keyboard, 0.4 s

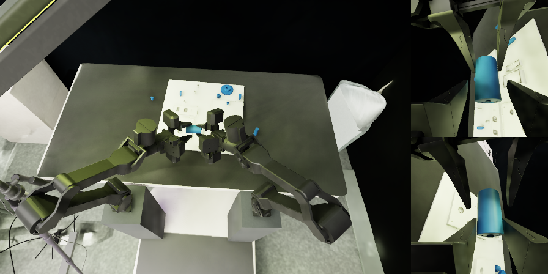R -14 738 421, -72 41 55, 2 -79 61, 26. L -51 735 421, 77 32 55, -3 88 -47, 48. Camera 887, 1 88 47, 100 -1 0

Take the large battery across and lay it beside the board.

R> f1 x26 L> x48
